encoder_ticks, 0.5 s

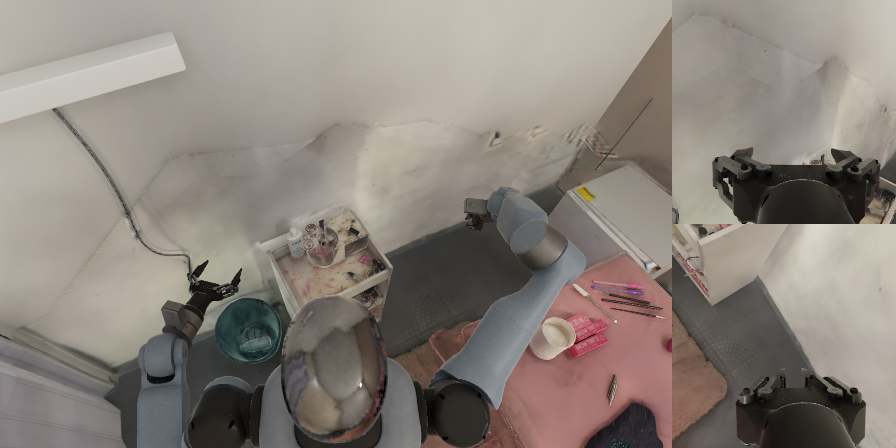R joints -131 -51 47 57 58 8 -31, 662 -469 240, 40 5 -91, 91 -15 39, 22. L joints 96 -63 -71 -135 -41 35 24, 418 317 427, 92 -28 -27, -28 -96 3, 103. Camera -101 -11 1398, 55 1 -83, -2 -100 -2
558,1466,2582,2698,2708,2136,1701,22,3144,1332,1241,508,1586,2451,2323,103

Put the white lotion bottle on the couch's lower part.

427,1350,2817,2804,2941,2065,1942,22,3144,1332,1241,508,1586,2451,2323,103
